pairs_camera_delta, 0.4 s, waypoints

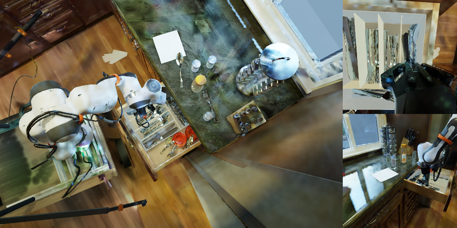R -153 -56 1366, -21 23 95, -56 -83 7, 12. Camera 1247, 0 -10 -99

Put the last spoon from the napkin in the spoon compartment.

position x=+0 y=+4 z=+0 rotation rx=+0.2 ry=+1.4 rz=+1.3 grip=+12
